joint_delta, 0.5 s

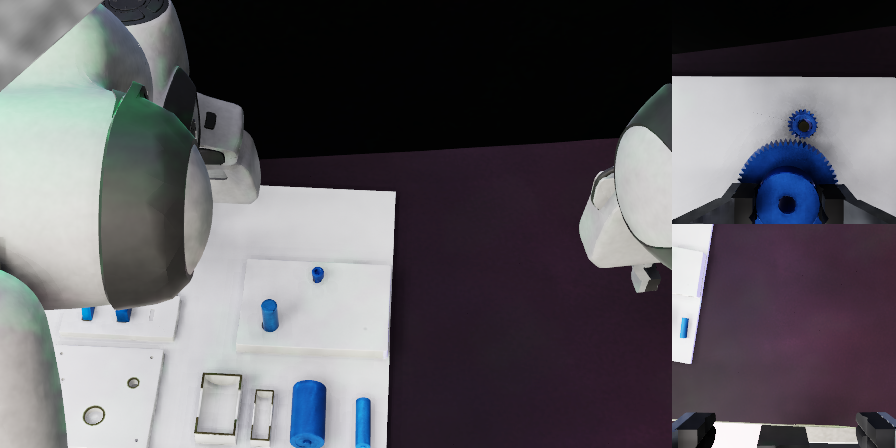R joints 0 -37 -1 -159 -1 119 45, 325 -255 303, -4 0 -100, -1 -100 0, 78. L joints -11 41 3 -104 -3 145 49, 640 157 51, 0 0 -100, -19 -98 0, 33. Camera -113 78 968, 61 -8 -79, -13 -99 0

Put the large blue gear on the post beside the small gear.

L500519500509499511500467
